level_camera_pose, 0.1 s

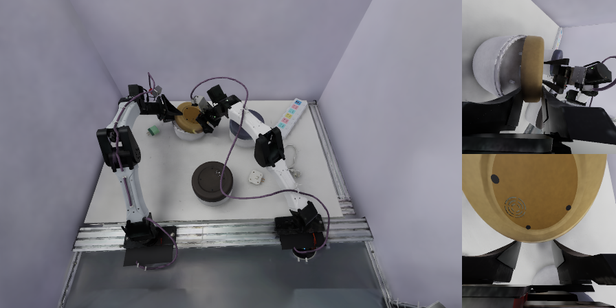R -107 780 627, -63 75 22, 34 1 94, 70. L -246 722 646, 81 43 41, 47 -88 -1, 37. Camera 857, 1 86 51, 100 -2 0
R473695407437575522534501594070 L439681411581543541547412499037

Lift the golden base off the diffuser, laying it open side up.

R473695407437574521533501594069 L439681411581542540547412498000
